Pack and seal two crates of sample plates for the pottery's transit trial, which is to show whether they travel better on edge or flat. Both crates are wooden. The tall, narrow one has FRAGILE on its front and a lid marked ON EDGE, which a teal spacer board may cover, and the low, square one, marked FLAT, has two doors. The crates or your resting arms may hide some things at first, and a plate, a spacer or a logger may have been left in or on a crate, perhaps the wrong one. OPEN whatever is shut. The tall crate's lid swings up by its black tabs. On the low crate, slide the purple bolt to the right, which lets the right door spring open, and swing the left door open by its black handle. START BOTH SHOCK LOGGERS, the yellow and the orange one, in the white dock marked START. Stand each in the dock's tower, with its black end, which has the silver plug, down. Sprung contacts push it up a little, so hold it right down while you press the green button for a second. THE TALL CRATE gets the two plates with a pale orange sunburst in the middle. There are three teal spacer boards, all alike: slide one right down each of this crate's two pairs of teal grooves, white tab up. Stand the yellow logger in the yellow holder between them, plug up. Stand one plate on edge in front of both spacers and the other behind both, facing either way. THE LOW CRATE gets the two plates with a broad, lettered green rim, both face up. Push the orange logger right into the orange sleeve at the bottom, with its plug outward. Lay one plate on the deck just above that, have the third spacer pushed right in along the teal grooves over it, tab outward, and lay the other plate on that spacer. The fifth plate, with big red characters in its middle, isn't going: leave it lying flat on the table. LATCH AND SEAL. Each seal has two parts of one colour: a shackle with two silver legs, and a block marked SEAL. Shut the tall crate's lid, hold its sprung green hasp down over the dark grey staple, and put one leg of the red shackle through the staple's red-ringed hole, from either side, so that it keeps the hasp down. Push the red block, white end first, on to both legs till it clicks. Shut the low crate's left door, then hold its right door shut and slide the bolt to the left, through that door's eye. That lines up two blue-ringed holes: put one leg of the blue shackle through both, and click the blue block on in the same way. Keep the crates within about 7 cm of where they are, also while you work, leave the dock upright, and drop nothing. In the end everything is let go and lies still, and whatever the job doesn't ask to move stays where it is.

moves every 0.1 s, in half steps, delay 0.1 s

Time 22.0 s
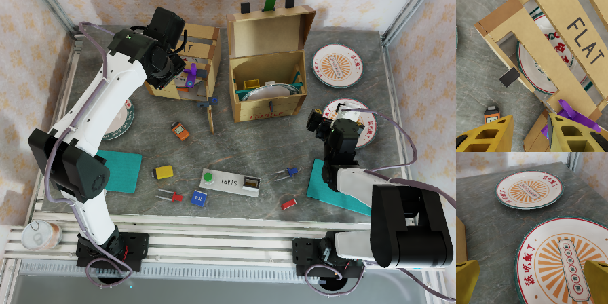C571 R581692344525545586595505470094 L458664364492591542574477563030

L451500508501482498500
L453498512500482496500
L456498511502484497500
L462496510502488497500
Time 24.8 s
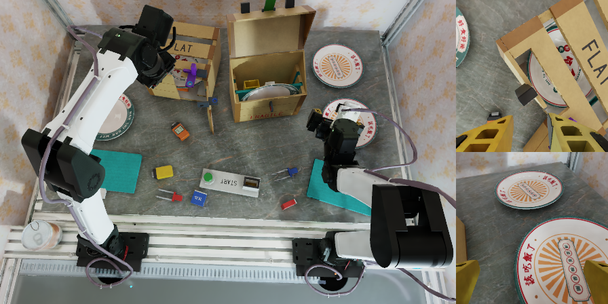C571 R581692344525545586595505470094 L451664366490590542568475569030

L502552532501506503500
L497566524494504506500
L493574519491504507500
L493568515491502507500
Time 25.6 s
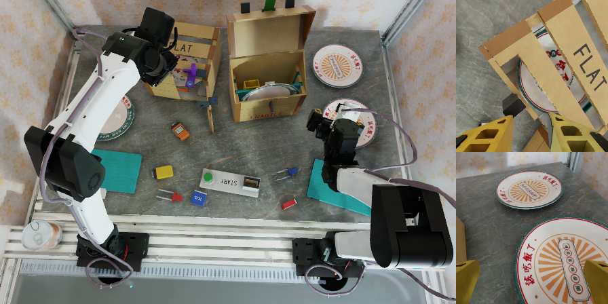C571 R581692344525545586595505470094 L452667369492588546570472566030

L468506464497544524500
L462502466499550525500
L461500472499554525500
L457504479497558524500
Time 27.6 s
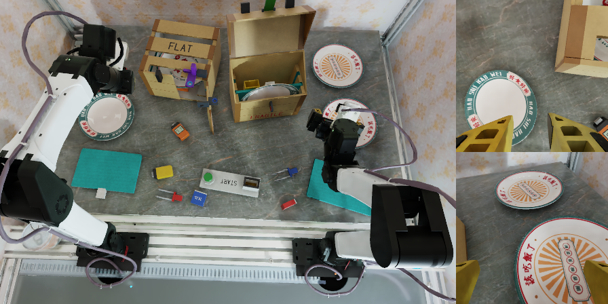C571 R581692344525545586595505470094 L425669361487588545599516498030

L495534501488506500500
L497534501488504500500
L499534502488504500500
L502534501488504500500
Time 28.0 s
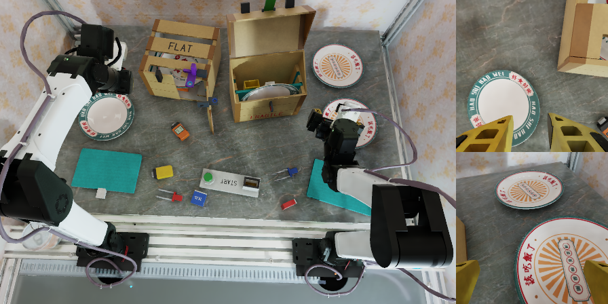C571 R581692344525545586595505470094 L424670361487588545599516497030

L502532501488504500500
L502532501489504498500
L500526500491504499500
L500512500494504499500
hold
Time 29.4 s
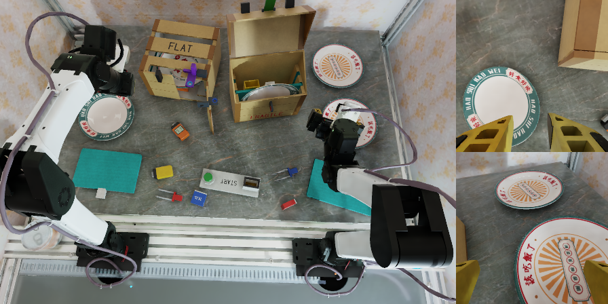C571 R581692344525545586595505470094 L424673361487591540599516496030

L539472486497452486505
L540466491500444484506
L539466493503440483500
L539474493503440483506
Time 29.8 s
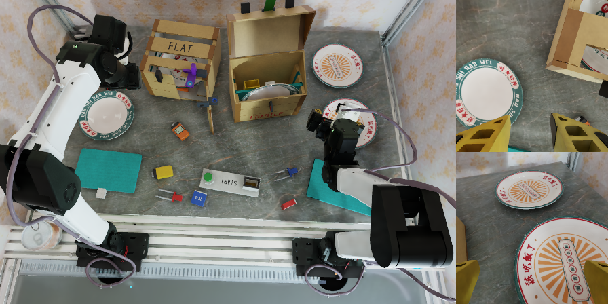C571 R581692344525545586595505470094 L430668362488592538599507515037

L539480493503440483505
L542486497503442483507
L542488497505442484505
L545494499506442483500
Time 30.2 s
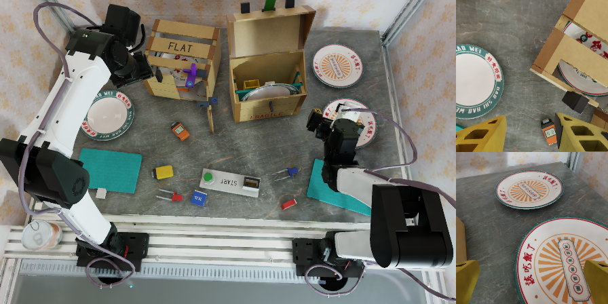C571 R581692344525545586595505470094 L439663363488592537591494542045

L548500498508442484500
L550508502508446484500
L552514503509450485500
L543530507507460488500
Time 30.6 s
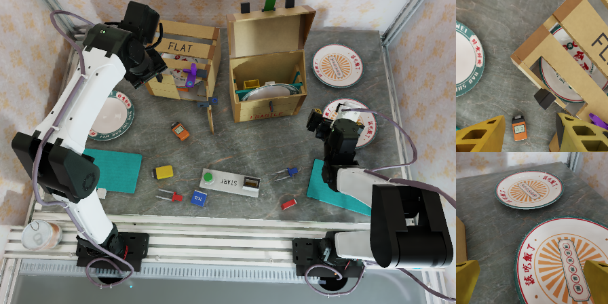C571 R581692344525545586595505470094 L446663364489592538580485559045

L531538507507468492500
L519538511507476497500
L503540514506484501500
L493540515503490502500
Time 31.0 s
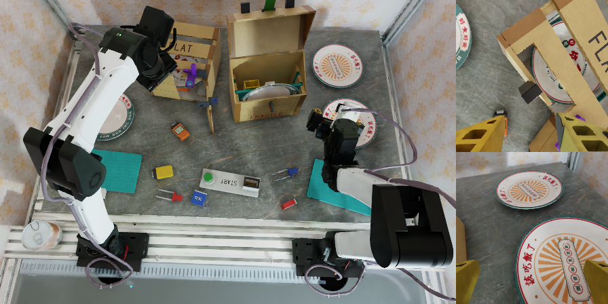C571 R581692344525545586595505470094 L451666364490592538570479568045

L491538515502492504500
L488534516502494504500
L486534515502496504500
L485530510501496505500
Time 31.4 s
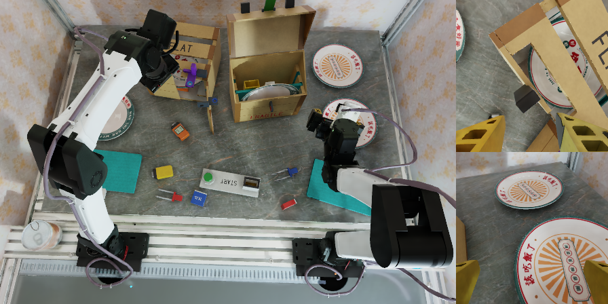C571 R581692344525545586595505470094 L452669366490592539570478569045

L487526513502496504500
L494522517504498500500
L496522519
L495524513
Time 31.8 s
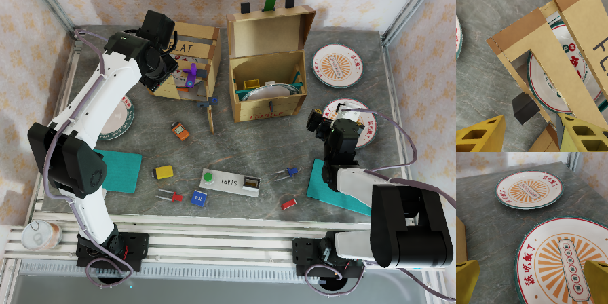C571 R581692344525545586595505470094 L451670368491591540569477569045

L496522507
L498520503
L496518502
L497518501
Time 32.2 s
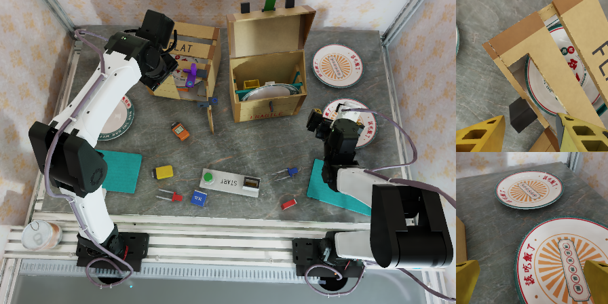C571 R581692344525545586595505470094 L451671369491591541568476569045

L497518501
L496516500
L497512501
L497506501
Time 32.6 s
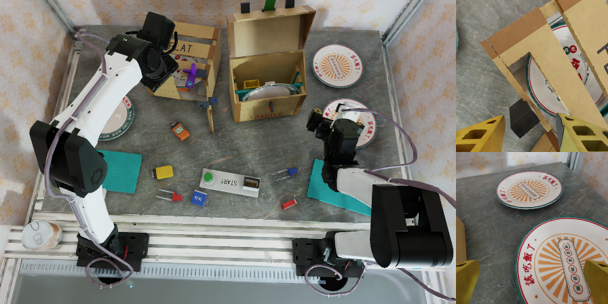C571 R581692344525545586595505470094 L451673369491591540568477569045

hold
hold
hold
hold
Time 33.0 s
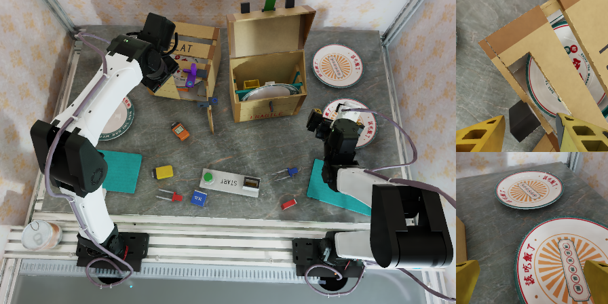C571 R581692344525545586595505470094 L451673369491591540569477569045

hold
hold
hold
hold
hold
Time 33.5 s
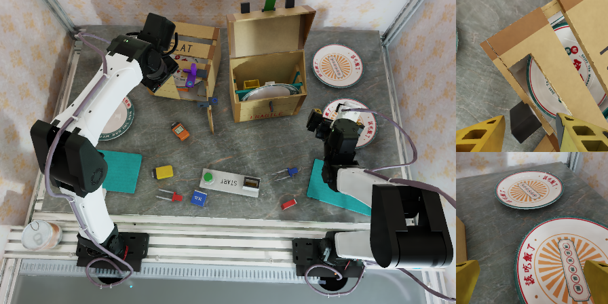C571 R581692344525545586595505470094 L450673369490591540569477569045

L493476500505500499485
L484454500511500497485
L478454501511498497491
L477456500511498497500
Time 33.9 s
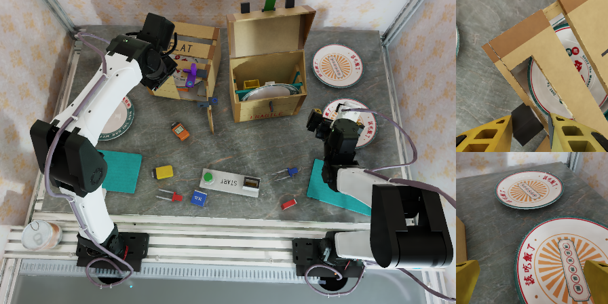C571 R581692344525545586595505470094 L449674369489591540569478569032

L484452500513498498500
L492452498513500498500
L493452491511510502500
L490452485510520506500
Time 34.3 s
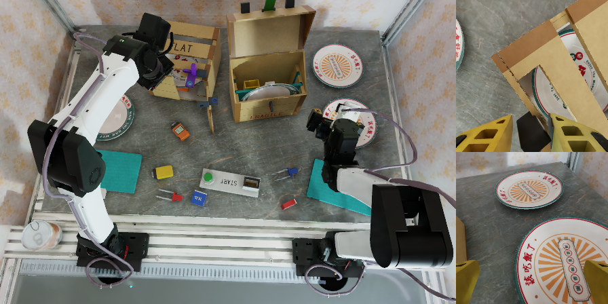C571 R581692344525545586595505470094 L447674370488591540569478569031

L484454472507532511500
L479456464507540516500
L472458462506546517500
L468460464505552519500
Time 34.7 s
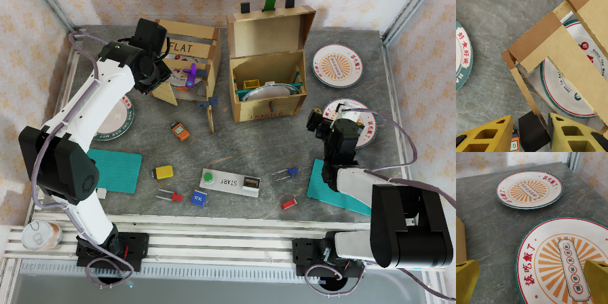C571 R581692344525545586595505470094 L445674365488591541579484559031

L465464469505552519500
L462466475505554519500
L459468480505552519500
L455470485504554521500
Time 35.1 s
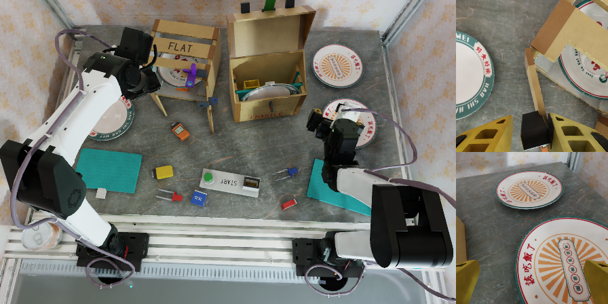C571 R581692344525545586595505470094 L439673360487590541592496538031

L456468492502554520500
L457470498502554520500
L463476511502548515500
L472480516503540511500
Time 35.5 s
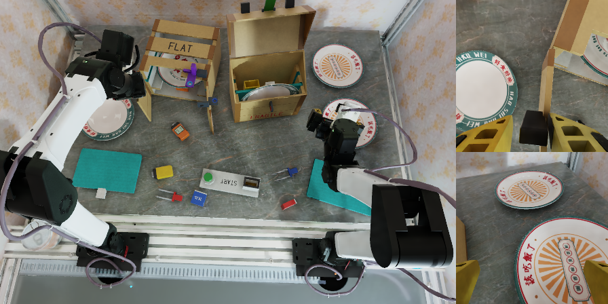C571 R581692344525545586595505470094 L429673359486590541599509513031

L481484519502532508500
L490486520501526505500
L499488518503518502500
L501492514503514499500
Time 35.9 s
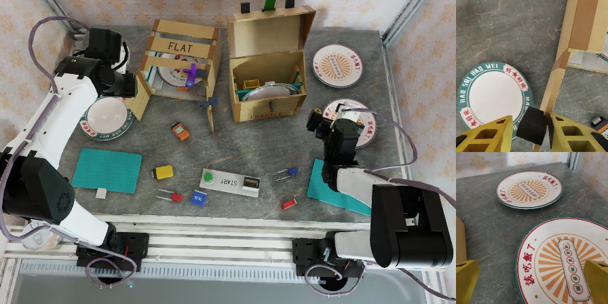C571 R581692344525545586595505470094 L425673360486590542599515502031

L500496512501510498500
L497500510499508497500
L494504506498508496500
L493506503497508498500
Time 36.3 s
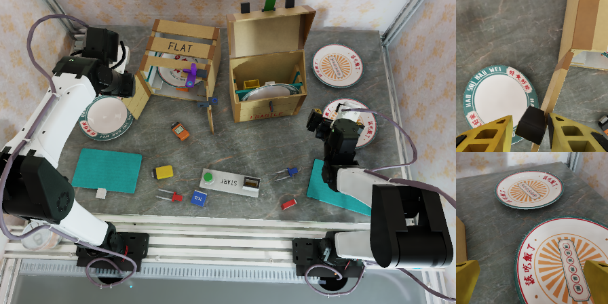C571 R581692344525545586595505470094 L424673360485589542599517498031

L498506503497506498500
L499506502
L499506502
L499506502
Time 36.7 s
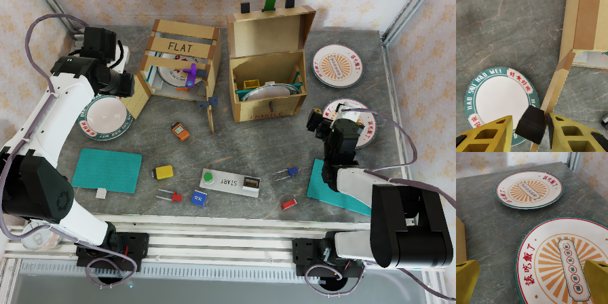C571 R581692344525545586595505470094 L424673361486589543598518495031

L500506500
L500506500
L500506500
L500506500
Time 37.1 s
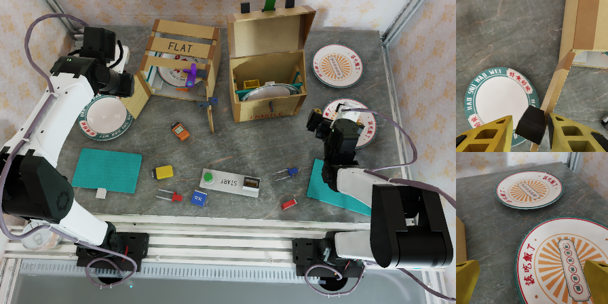C571 R581692344525545586595505470094 L424673361487590543598517495031

L500506500
L500506500
L505460487503498499507
L509412473511496502507
L517418456516482496505
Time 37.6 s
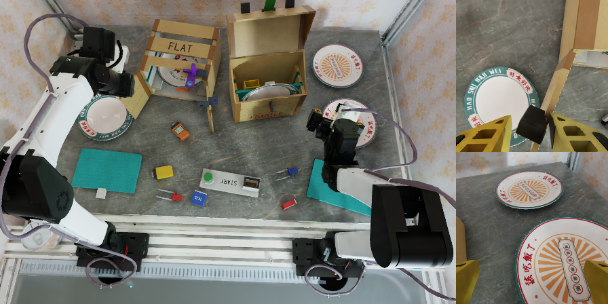C571 R581692344525545586595505470094 L423673360486590542598517495035

L521428445527468490500
L532448435532458482500
L538474437533454476500
L541484459536450471500
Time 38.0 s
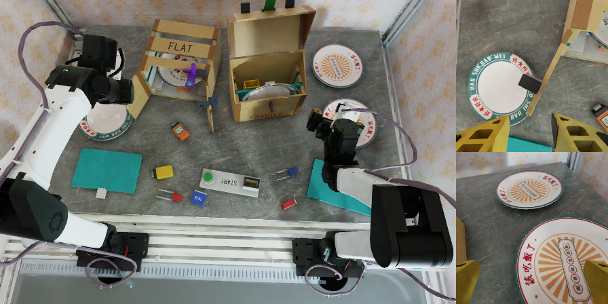C571 R581692344525545586595505470094 L425669351483588544598516507038

L544484473541450466500
L548478489546450462500
L551474496548452459500
L552472506549454457494
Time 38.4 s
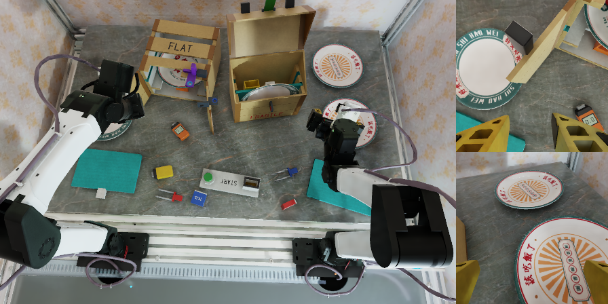C571 R581692344525545586595505470094 L431674344482586548596504529038

L554472511547456456494
L554472519547460453493
L556470524548462452500
L554482530543464451500
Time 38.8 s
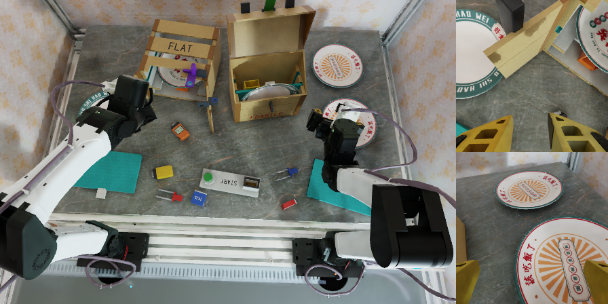C571 R581692344525545586595505470094 L437678343485581556588485545031

L557492534541466452500
L558492539540468449500
L559492542539470447500
L560492543537474443500
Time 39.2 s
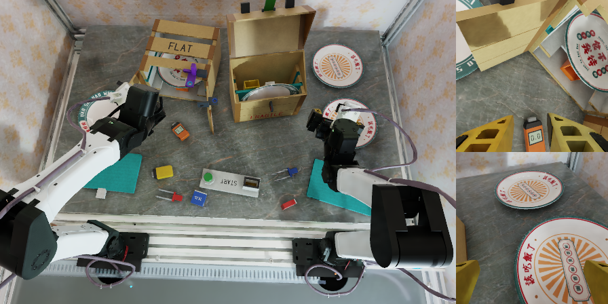C571 R581692344525545586595505470094 L443682345491576565575463554030

L564486545536478440500
L566482549537482438500
L566482549535484437500
L554480554536484436500
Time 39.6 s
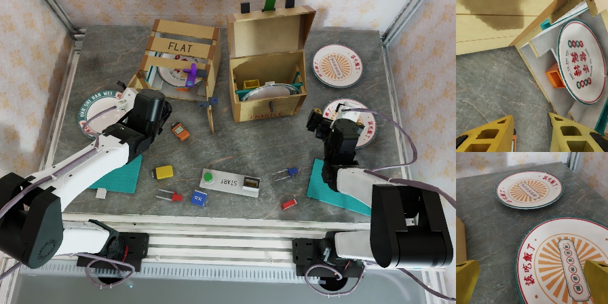C571 R581692344525545586595505470094 L447686350497569572558442557030

L545476557536484436500
L542474558536486436500
L542470558535488437500
L536464545530492450500
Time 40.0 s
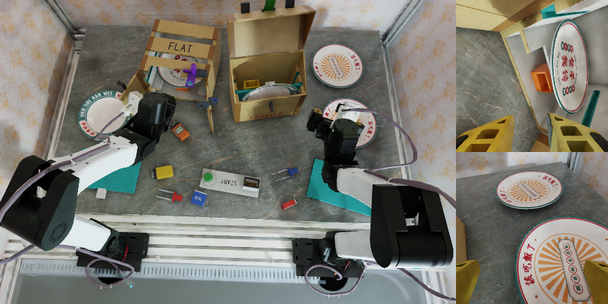C571 R581692344525545586595505470094 L451690356506561579537425555030

L533464538527496455500
L528464531524498461500
L525472529520498463500
L523478523517500468500
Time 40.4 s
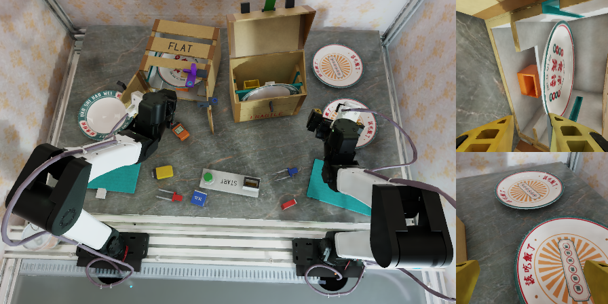C571 R581692344525545586595505470094 L453691361511554584522417550030

L521478520516500473500
L519478519516502477500
L516480516514502480500
L515478514513502482500
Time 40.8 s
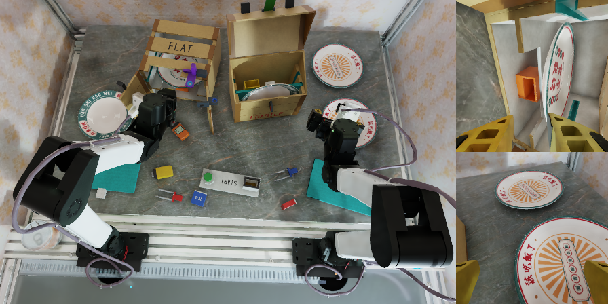C571 R581692344525545586595505470094 L454694363513551585515414549030

L517472510512504484500
L516470508513504487500
L517470506512504488500
L516472505511504490500
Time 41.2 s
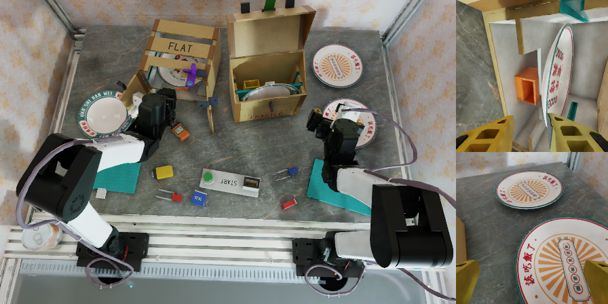C571 R581692344525545586595505470094 L454694364514549586513413548030

L516474505509504489500
L514476504508504491500
L511480502507502492500
L507486500505502496500
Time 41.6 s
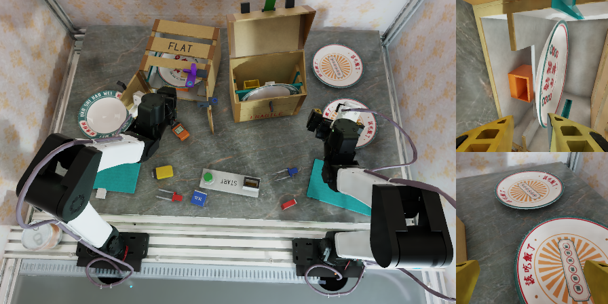C571 R581692344525545586595505470094 L455692365516547587511412545030

L505488499
L504490500
L503490499
L502490501
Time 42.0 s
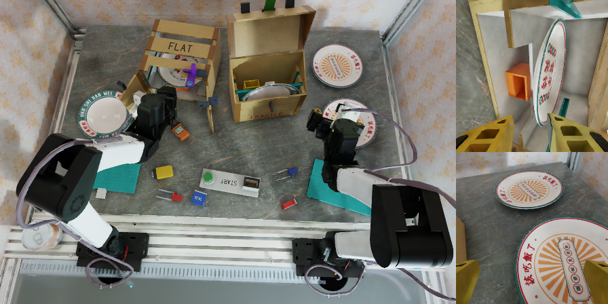C571 R581692344525545586595505470094 L455692365517546587510411545030

L502490501
L499492502
L499492502
L499492502
L502492501
L500496500
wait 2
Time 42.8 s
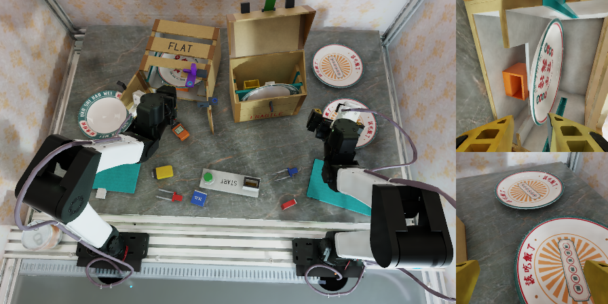C571 R581692344525545586595505470094 L455691365517545588509411544030

hold
L508502510
L516502516
L519504523
L524506526
L520518517
L513534513491498504500
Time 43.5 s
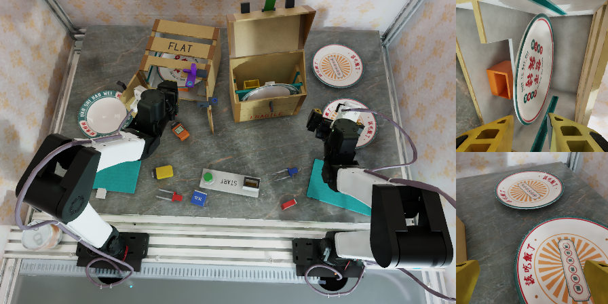C571 R581692344525545586595505470094 L458687368519541589508409540030

L508542514489498503500
L508544519489498503500
L508546519489498503500
L505542515491498504500
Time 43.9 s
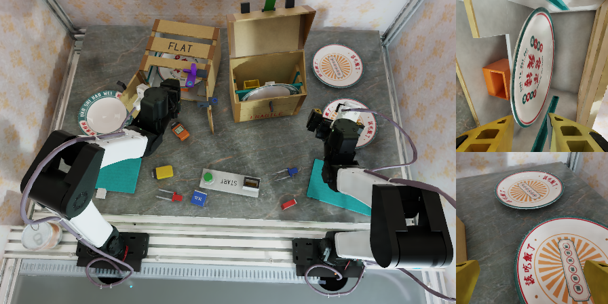C571 R581692344525545586595505470094 L459688369519542589508409541030

L504538509491498504500
L503532507492498502500
L501530505492498502500
L501530505492498502500
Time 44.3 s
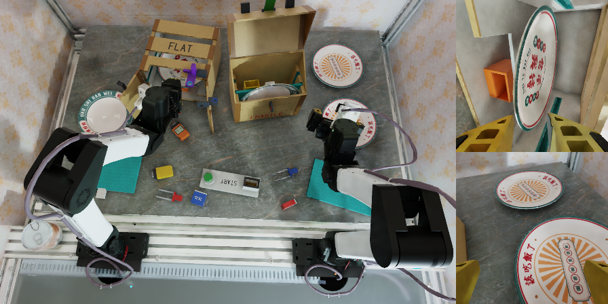C571 R581692344525545586595505470094 L459690370519542589508409542030

L501530505492498502500
L500528504493498503500
L499522502493498503500
L500512500
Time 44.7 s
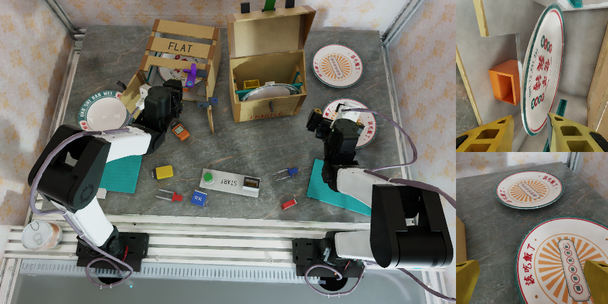C571 R581692344525545586595505470094 L459693370518545588509411544030

hold
hold
hold
hold
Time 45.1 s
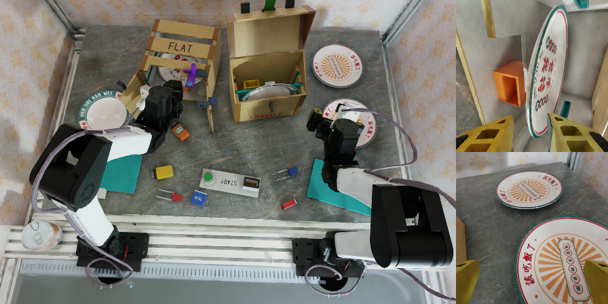C571 R581692344525545586595505470094 L459693371517546587509411545030

hold
hold
hold
hold
L499502506500500500485
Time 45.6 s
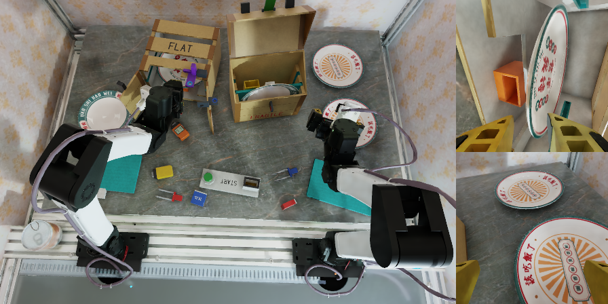C571 R581692344525545586595505470094 L459693371517546587509411545030

L497506512500500500485
L495508516500500500492
L494508517
L494506517
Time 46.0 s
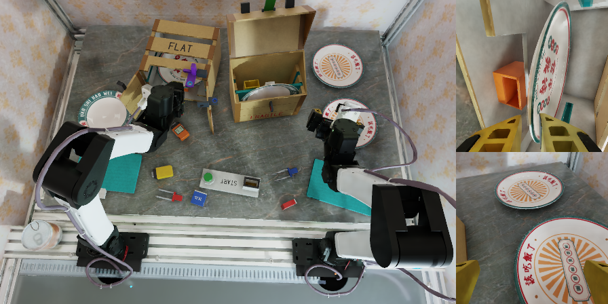C571 R581692344525545586595505470094 L460695372517546587509411546016

L492502516
L493498512
L490496508
L491496507
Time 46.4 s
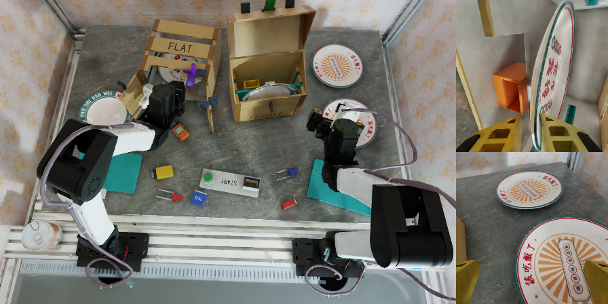C571 R581692344525545586595505470094 L460696373517547587509412546016

L491496507
L491496507
L494496506
L500496504
L503496502
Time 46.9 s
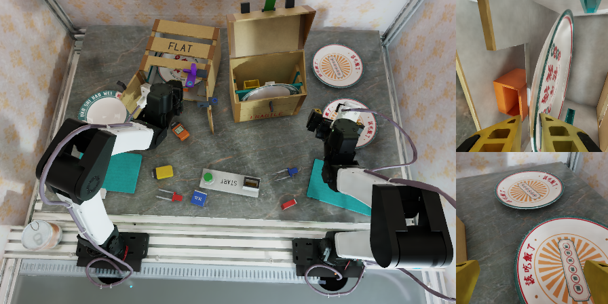C571 R581692344525545586595505470094 L458696374516547587509412546016

L504496500
L503496502
L502496501
hold
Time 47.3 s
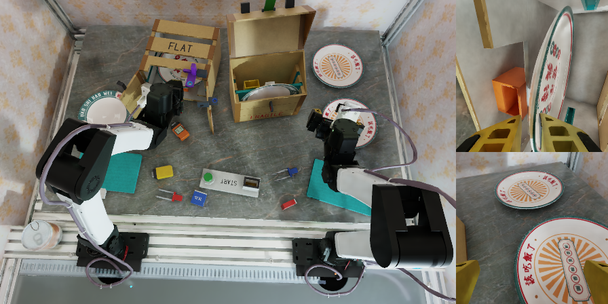C571 R581692344525545586595505470094 L459696374517547587509412546016

hold
hold
hold
hold
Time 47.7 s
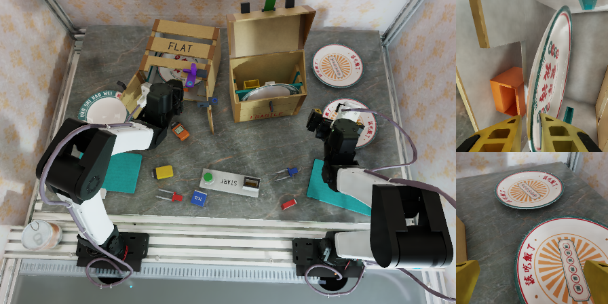C571 R581692344525545586595505470094 L459695374517546587509411545016

L500500500502498501485
L500500500502498501485
hold
hold
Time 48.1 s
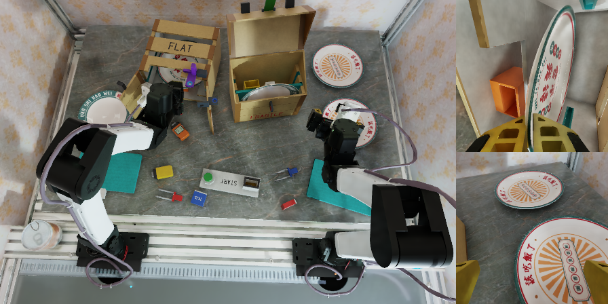C571 R581692344525545586595505470094 L459695374517546587509411545004

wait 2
L497498470490500501497
L497496440478500501497
L495496439478500501497
L485492421483496501497
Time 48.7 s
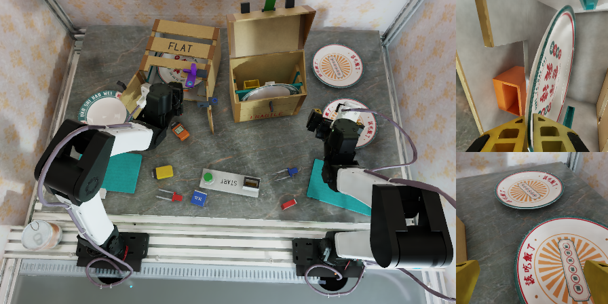C571 R581692344525545586595505470094 L459695372517548586510412547004

L476486416493492500497
L472482404497492501497
L473478402501492498497
L475482406501494498497
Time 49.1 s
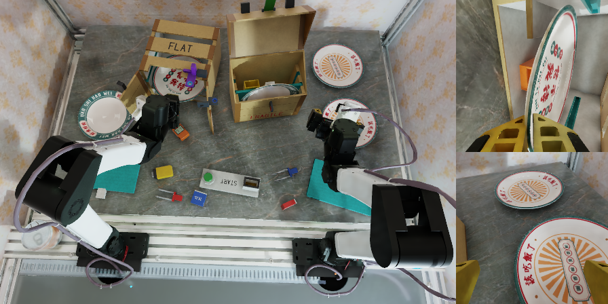C571 R581692344525545586595505470094 L456695360515552584511415551004

L475484406499494497497
L481484435500494496497
L479492434498494499497
L478492435498492499497
